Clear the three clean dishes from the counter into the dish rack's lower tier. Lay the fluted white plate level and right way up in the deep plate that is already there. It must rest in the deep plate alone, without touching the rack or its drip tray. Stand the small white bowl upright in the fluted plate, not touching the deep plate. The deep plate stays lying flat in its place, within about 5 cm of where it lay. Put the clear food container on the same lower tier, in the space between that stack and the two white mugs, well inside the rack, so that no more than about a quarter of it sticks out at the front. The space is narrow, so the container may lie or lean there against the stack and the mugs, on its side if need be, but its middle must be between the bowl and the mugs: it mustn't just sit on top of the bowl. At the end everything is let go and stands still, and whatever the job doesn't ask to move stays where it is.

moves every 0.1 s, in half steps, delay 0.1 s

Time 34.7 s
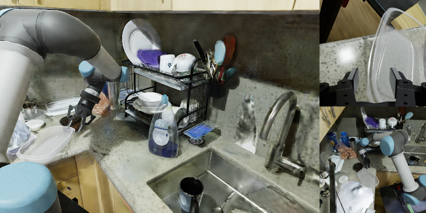C523 R403623453472565429415450488040

R490526476500500500460
R494516484500500500460
R497506491500500500460
R498500496
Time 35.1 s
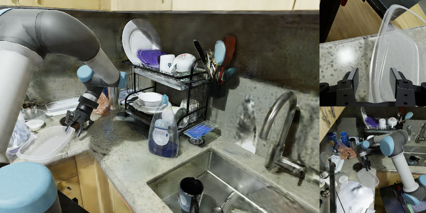C523 R402627450472564429415449488034

R498498499502500501472
R498498499502500501487
R500498500502500501487
R500498500502500501487
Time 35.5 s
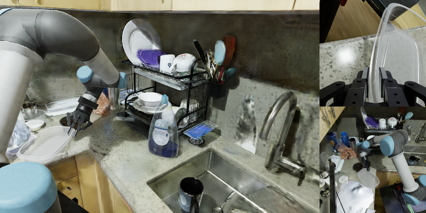C523 R401627449472564429415449488013

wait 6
R501488498
R501476498
R500444493
R500414490
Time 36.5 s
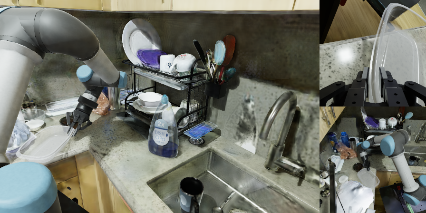C523 R401626449471565429415449488013

R508380491505494496490
R517354493509486494490
R538358505521468488490
R557368515529450483490
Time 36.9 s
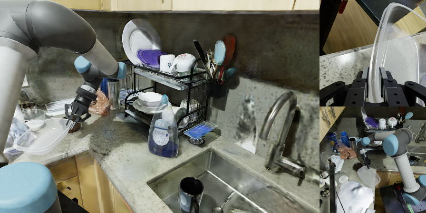C523 R402613448474566430415450485013

R577388529539432479490
R592402539547420474490
R599416544554412472490
R601424543555408470490
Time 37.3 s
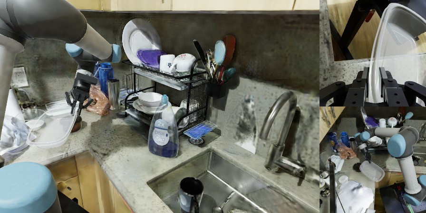C523 R411599451496577437418461457013

R597432536556406468490
R593440528556406468490
R585448518556406468490
R578454510555408470490
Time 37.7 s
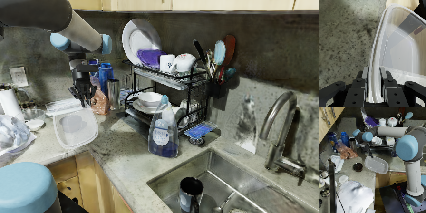C523 R423591455526588461439484422013

R569462502552414470490
R562466494548420473490
R554472489545424473490
R549476485543428474490
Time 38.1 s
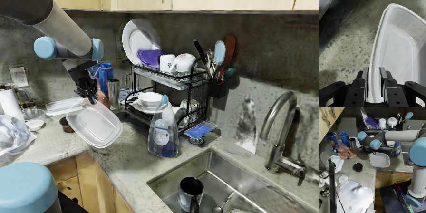C523 R432587456545589495471509405013

R546480483540432477490
R544482482539436476490
R543482481538438477490
R541482480538438477490
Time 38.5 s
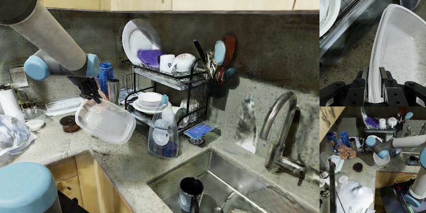C523 R437584455550583525501528404013

R541482480538438477490
R541482480539438479490
R541482480539436479490
R542482478540434477490
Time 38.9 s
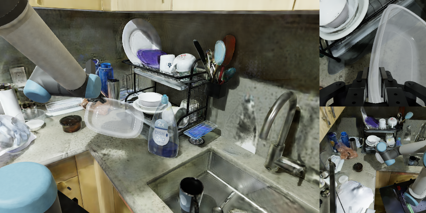C523 R442583453547573550528541413013

R540482477541432475490
R540480477541432475490
R535480478540438477490
R531484480535444481490
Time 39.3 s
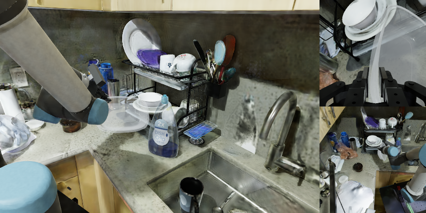C523 R447581451535559573554551433013

R524488483526456484490
R519492486521468488490
R511496491513480492490
R506500495506488495490
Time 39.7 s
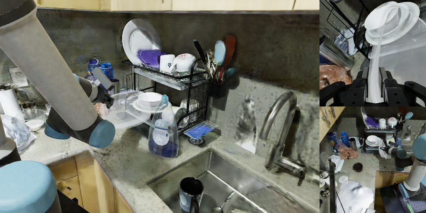C523 R450579448523546586569554452013

R504502498504494498490
R503504499
R503506499
R503506499
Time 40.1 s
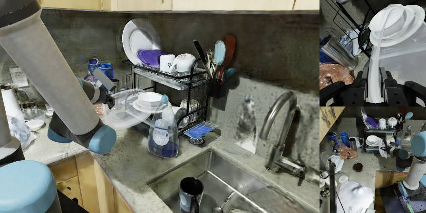C523 R451578448521544588572554456013

R500504500
hold
hold
hold
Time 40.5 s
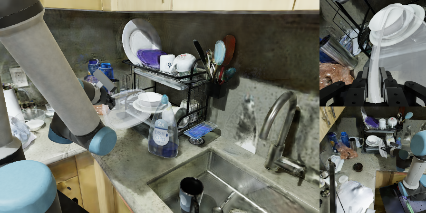C523 R451579448520544588572554456013

hold
R507500507
R516500516498500499490
R538502536
R558502553497502498490
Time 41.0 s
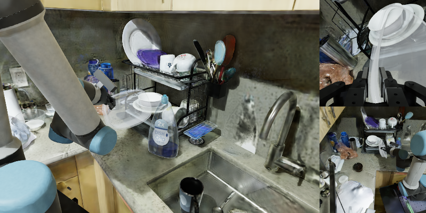C523 R452579449521544587572554456013

R580502570
R597500582
R609500588502502501490
R618500594
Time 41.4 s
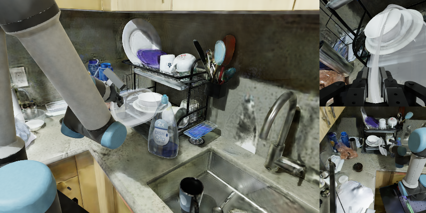C523 R460579456521545587572553455013

R621498596
R623498597503500502490
R620500593
R618500589503500502490
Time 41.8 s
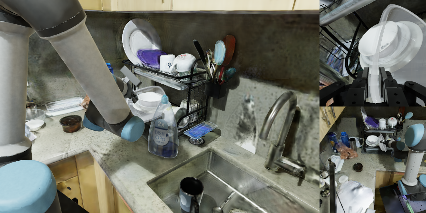C523 R474579467521544587571554455013

R604504575505500503490
R593506559505500506490
R580510543507500507490
R569512531507500507490
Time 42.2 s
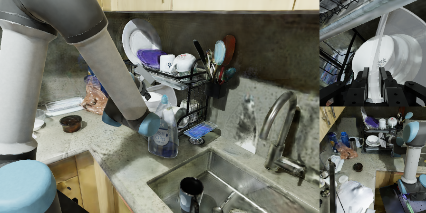C523 R486580477521543588570556456013

R563516522509500508490
R557518515510502510490
R551518511509502508490
R546516507509502508490
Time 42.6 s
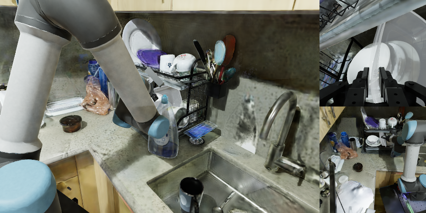C523 R494582480519541589568560458013

R534512504505500506490
R522508503
R514504500503500502515
R510504500502500501515
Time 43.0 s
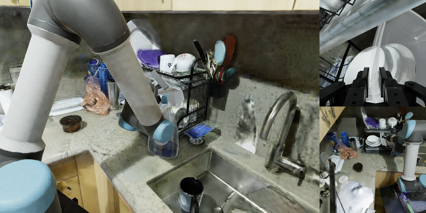C523 R497583481519539590566563459013

R507504500502500501527
R506504499500500500527
R506504499500500500523
R503502499500500500512
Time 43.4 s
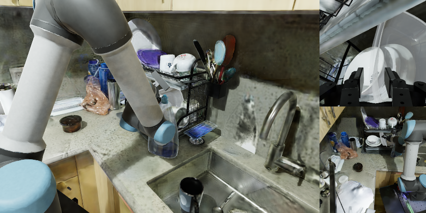C523 R498584481518539590566563459032

hold
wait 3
R495494489498500496500
R492490480495500494500
R479478456488500489500
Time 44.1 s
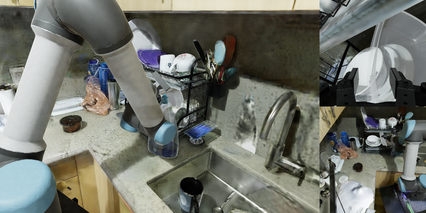C523 R499584481518539590566563459039

R470468435484500484500
R447458415483502483500
R429452402481502482500
R405452391483502486540
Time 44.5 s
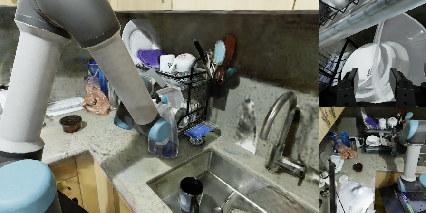C523 R495581474521543588569557456039

R387454385486500488540
R387462393491500492540
R392468403493500495540
R414478424497500498534
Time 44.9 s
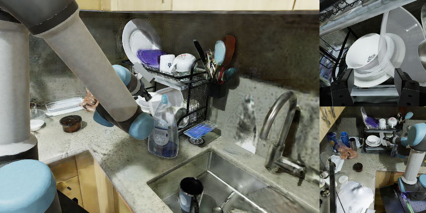C523 R484575461524547585572550452058

R433484442498500499519
R456490462498500499505
R470494477500500500505
R482498487
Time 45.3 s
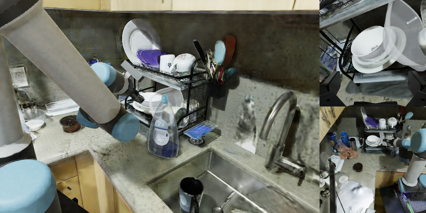C523 R476573454524548585572549452084

R488500492
R493500495
R494500498
R494498498
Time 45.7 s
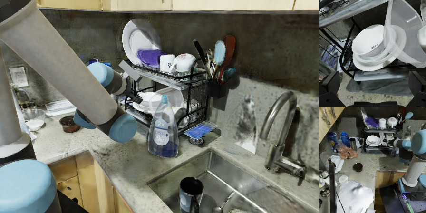C523 R474573453524548585572549452085

R496498499
hold
hold
hold
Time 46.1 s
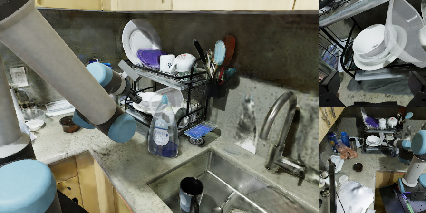C523 R474573452524548585572549452085

hold
hold
hold
hold
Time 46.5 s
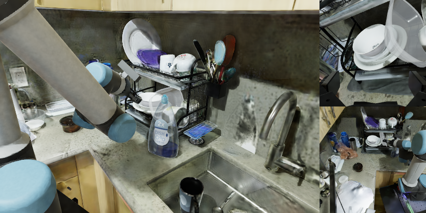C523 R473573452524548585572549452085

hold
hold
hold
hold
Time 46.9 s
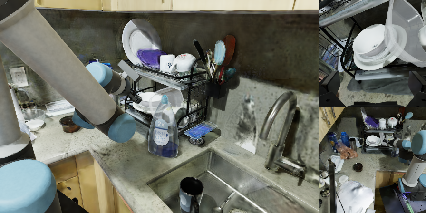C523 R473573452524548585572549452085

hold
hold
hold
hold
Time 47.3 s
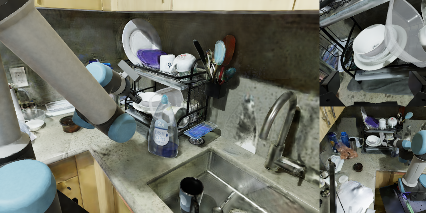C523 R473573452524548585572549452085

done
